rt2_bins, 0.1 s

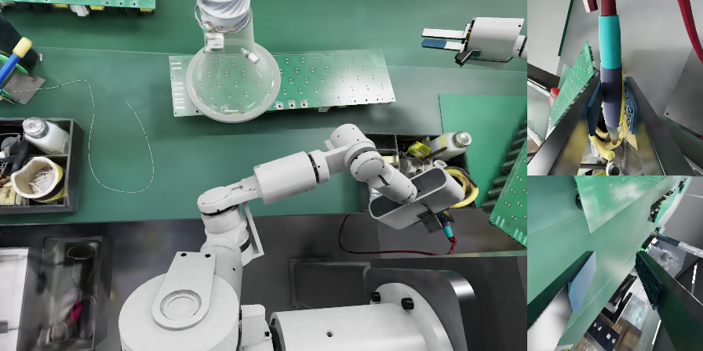R 615 -179 172, 44 75 -49, -5 57 82, 40. L 159 -152 135, -25 -81 -53, -31 59 -74, 20. Camera 94 369 809, 25 -16 -96, -5 -99 15

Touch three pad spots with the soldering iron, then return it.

0 128 128 128 128 128 128 147 128 128 128 128 128 128 255
